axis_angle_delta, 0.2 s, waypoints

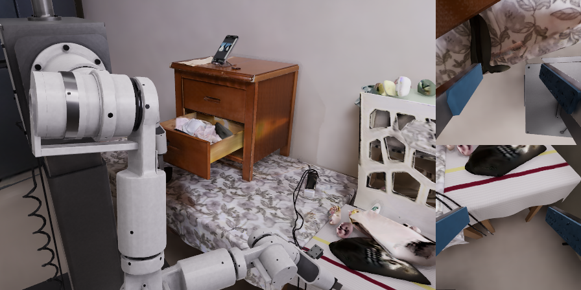R 509 -431 93, 73 -1 -69, 0 -100 2, 94. L 360 326 153, 7 12 -99, -7 -99 -12, 70. Base. Head 23 46. Camera -101 -846 778, 50 77 -40, 84 -54 0

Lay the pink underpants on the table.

right position: 0.0 0.0 0.0
left position: 2.0 -2.5 4.0; rotation: -0.10 0.15 -0.98 16.1; gripper: 7.0
base: 0.0 0.0 0.0
head: -0.3 0.0
